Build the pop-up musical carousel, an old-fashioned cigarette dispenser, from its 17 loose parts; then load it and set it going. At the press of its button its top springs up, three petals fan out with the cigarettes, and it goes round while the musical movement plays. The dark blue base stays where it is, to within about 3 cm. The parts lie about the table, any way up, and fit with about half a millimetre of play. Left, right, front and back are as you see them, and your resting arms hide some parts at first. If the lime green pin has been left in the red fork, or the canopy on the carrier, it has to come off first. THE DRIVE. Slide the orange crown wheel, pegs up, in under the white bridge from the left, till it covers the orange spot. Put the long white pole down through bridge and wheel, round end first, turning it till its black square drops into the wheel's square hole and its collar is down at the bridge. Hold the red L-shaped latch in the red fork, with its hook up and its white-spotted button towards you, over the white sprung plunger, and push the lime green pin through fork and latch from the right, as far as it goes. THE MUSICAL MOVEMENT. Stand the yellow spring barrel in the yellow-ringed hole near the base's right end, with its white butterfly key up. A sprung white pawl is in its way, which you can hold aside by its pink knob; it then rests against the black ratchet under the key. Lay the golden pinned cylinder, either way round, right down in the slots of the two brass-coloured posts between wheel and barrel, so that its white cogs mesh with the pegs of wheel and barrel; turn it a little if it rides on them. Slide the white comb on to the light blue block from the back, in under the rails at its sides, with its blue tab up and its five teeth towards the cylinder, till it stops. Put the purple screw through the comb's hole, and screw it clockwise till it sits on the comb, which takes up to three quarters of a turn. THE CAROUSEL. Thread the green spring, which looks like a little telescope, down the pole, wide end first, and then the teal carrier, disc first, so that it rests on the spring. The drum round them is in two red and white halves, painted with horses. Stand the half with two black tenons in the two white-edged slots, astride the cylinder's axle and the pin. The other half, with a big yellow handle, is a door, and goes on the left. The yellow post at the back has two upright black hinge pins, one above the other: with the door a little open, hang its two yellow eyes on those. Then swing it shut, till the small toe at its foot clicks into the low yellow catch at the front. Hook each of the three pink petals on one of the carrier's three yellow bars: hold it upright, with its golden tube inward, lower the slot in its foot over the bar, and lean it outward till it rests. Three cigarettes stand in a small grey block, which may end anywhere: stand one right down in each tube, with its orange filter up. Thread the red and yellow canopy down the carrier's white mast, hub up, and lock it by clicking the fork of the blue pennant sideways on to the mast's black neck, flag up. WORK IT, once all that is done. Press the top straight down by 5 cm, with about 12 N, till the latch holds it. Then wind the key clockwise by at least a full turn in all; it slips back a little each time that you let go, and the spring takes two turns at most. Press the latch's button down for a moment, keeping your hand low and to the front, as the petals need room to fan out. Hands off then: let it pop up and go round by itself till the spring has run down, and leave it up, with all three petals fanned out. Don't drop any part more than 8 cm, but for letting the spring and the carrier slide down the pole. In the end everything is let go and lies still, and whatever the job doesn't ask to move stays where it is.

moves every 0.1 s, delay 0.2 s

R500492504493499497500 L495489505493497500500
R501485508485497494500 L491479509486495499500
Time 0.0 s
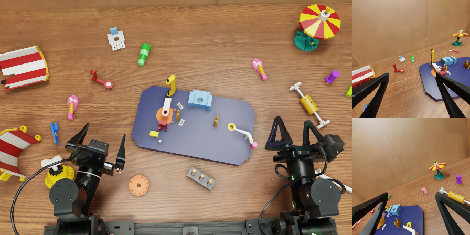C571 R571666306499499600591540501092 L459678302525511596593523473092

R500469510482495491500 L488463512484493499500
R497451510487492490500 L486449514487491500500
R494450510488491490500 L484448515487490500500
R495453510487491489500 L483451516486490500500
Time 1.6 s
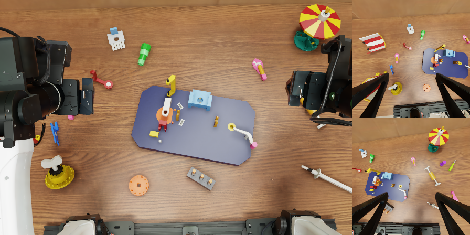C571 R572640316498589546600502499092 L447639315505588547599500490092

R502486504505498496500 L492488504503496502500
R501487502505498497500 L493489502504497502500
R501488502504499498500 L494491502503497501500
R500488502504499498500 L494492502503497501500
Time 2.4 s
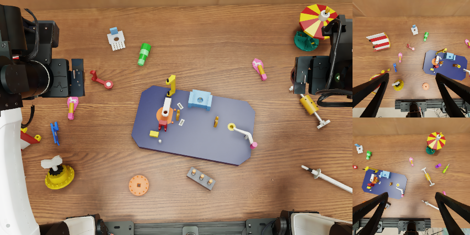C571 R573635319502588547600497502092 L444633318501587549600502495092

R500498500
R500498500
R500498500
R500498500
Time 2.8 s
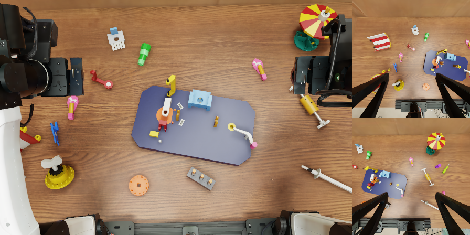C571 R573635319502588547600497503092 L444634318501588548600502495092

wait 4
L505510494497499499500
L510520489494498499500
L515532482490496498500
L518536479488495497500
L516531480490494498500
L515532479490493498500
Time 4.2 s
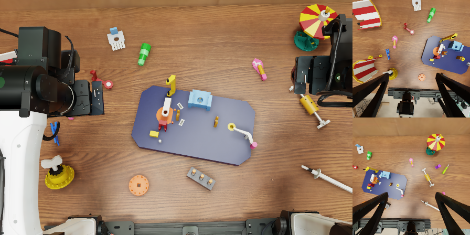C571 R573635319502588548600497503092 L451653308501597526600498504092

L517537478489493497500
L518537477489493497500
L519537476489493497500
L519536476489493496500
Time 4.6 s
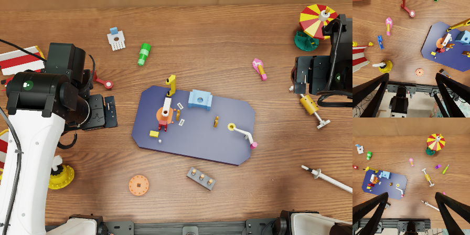C571 R573635319502588548600497503092 L456664302502599512599497512092

L520536475489493496500
L520537475489493495500
L521537475488493495500
L521537474487493495500
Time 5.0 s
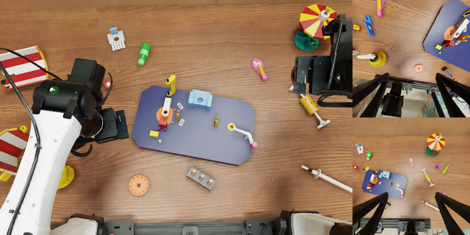C571 R573635319502588548600497503092 L460676296502600499598498518092

L522538473486493495500
L522540472485493495500
L521541472485493495500
L521540471485493495500
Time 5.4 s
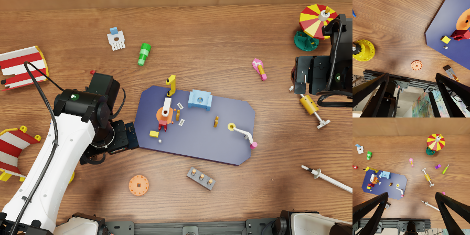C571 R573635319502588548600497503092 L465687290505599488597498525092

L520538472485493495500
L516527476488495496500
L513523479491496497500
L511522482494498497500
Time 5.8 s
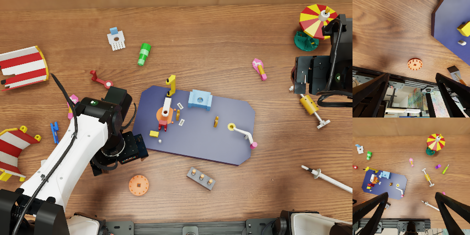C571 R573635319502588548600497503092 L469698284509597475595499532092

L510523482494499498500
L508520482494499498500
L507517483495499498500
L506514484495499498500
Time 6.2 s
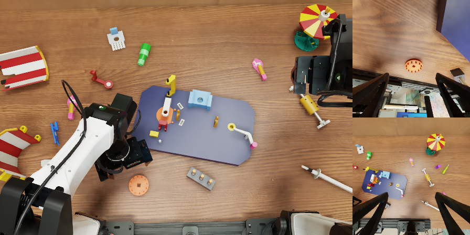C571 R573635319502588548600497503092 L471704282511596474594499534092

L506513484495500498500
L506513485495500499500
L506514484495500499500
L506513485496500499500
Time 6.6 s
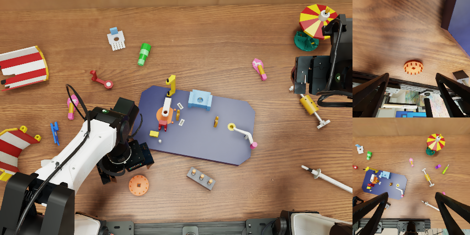C571 R573635319502588548600497503092 L472707281511595472594499535092

L505510485496500498500
L504507487496500498500
L503505488496500499500
L503505488497500499500
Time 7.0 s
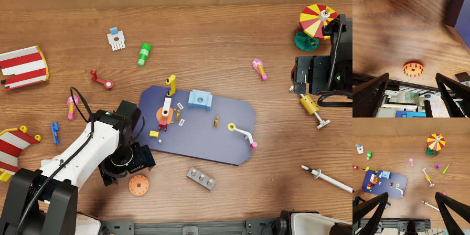C571 R573635319502588548600497503092 L473708280512595472594499535092

L503505489497500499500
L503505489497501499500
L503503491
L502502495
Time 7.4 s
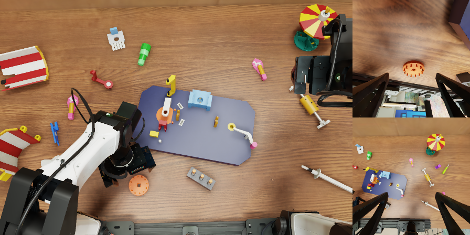C571 R573635319502588548600497503092 L473709278512595470594499535092

L501501497
hold
hold
hold
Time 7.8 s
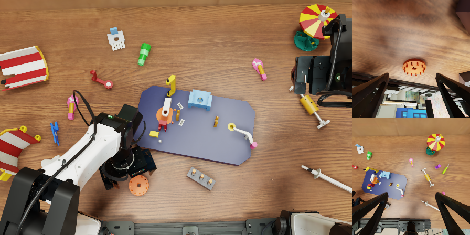C571 R573635319502588548600497503092 L473710277512594469594499535092

hold
L502506498502500501500
L504510497503500501500
L504509495503500502500
L502507496
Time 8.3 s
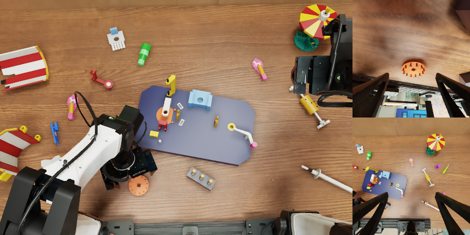C571 R573635319502588548600497503092 L474712276512595470594498534092

L501506498
L500506500
L500505500502500502500
L500506499
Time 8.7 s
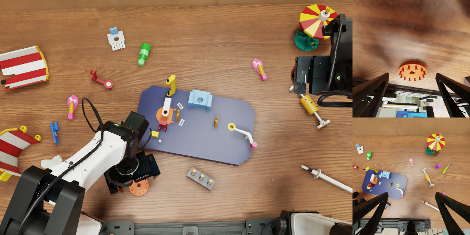C571 R573635319502588548600497503092 L476714275512595472594498534092

L499507498
L498506498
L497504499
L497502500
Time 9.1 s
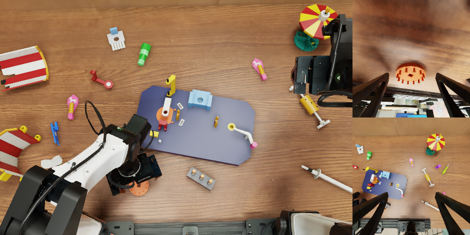C571 R573635319502588548600497503092 L476716275512596473594498534092

L497502501
L497501501
L497501500500500501460
L497501500500500501460
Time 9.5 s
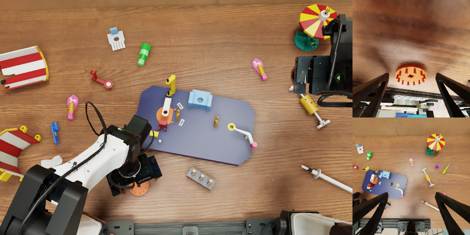C571 R573635319502588548600497503092 L476717274512595473594498534092

L498501500500500501460
L498501501500500501460
L498500501500500500460
L498500501500500500460
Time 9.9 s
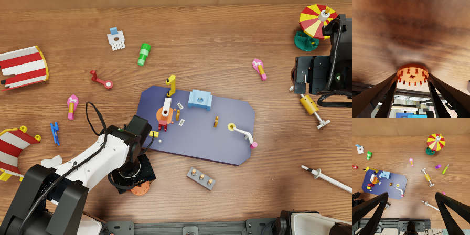C571 R573635319502588548600497503092 L476717274512595472594498534057

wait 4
L499492500
L499483500
L500467505501499500490
L504453515505497498490
L508451535508489497490
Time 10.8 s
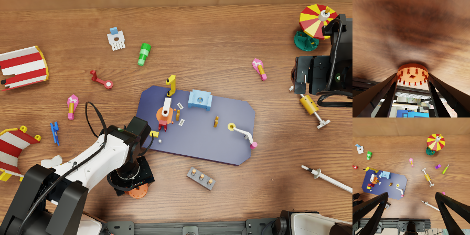C571 R573635319502588548600497503092 L474714271508594467594504533057

L509456546508482497490
L509468550506477498490
L508477548503475498490
L506486531500481498490
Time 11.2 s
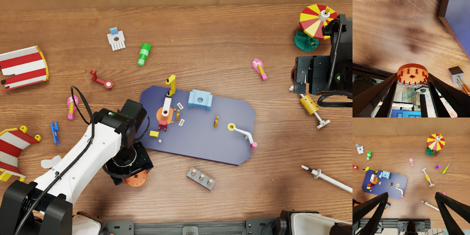C571 R573635319502588548600497503092 L476700283513596475589499545057

L507488531500480497490
L509488536501478496490
L510489532501482496490
L510489534501481496490
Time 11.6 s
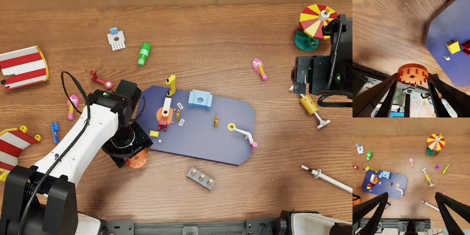C571 R573635319502588548600497503092 L476699294516596478579501561057

L511490540501478495490
L510490534501481495490
L510492535501480495490
L511492540501478495490
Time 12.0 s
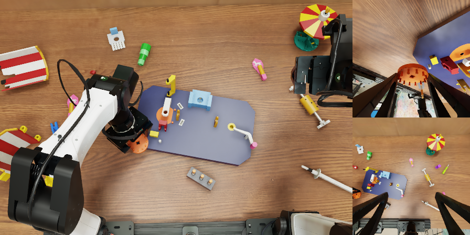C571 R573635319502588548600497503092 L477698304520596481567501574057

L510492534501482495490
L510494535500480495490
L510496539501478494490
L509496534501481494490
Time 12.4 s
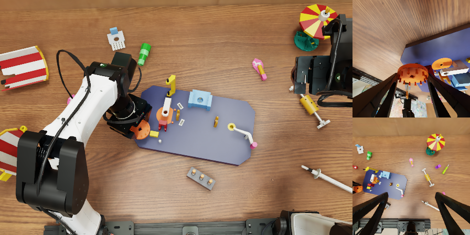C571 R573635319502588548600497503092 L478699313523596484554501584057

L509500531500482494490
L510501530500483494490
L509500527500486495490
L509502521500487495490
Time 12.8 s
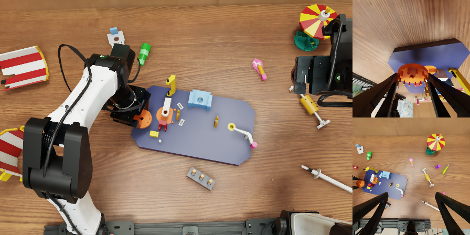C571 R573635319502588548600497503092 L479702323527596489539499592057

L509502520501489495490
L509501518501490495490
L509501513500493495490
L510499510501495495490
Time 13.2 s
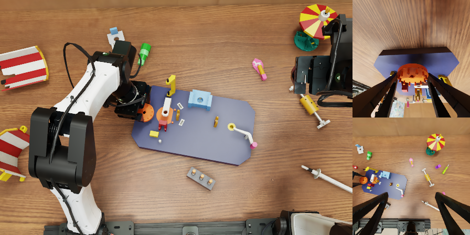C571 R573635319502588548600497503092 L480706327529595491530500595057

L511499508501497495490
L511500506501497496490
L511502504500498496490
L512503501500498496490
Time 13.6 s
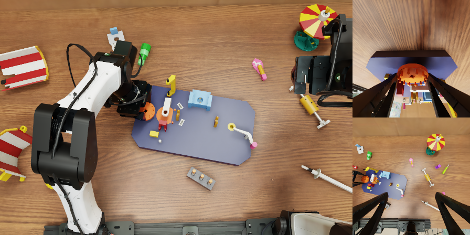C571 R573635319502588548600497503092 L480708330530595493528499596057

L511503499499499496490
L510502497498499496490
L509501496498499496490
L509499497498499496490
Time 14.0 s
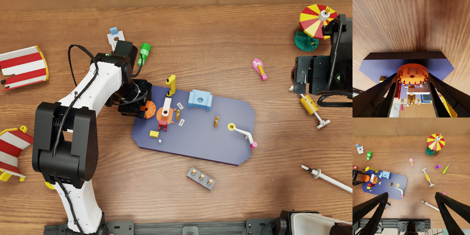C571 R573635319502588548600497503092 L481709331530595494527497596057

L509498497498499497490
L509498497498499497490
L509498497498499496490
L509498498499499497490
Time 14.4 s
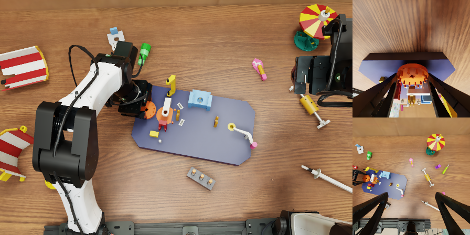C571 R573635319502588548600497503092 L481709331530595494526498596057

L507499498
L504499498
hold
hold
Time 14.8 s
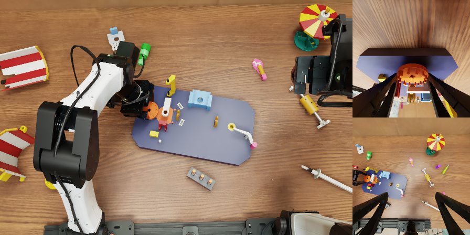C571 R573635319502588548600497503092 L483709330533594493525498597057

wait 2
L500499498499501503490
L500498497499501505490
L502503500500501505490
L501506504502500504490
L499506505502500503490
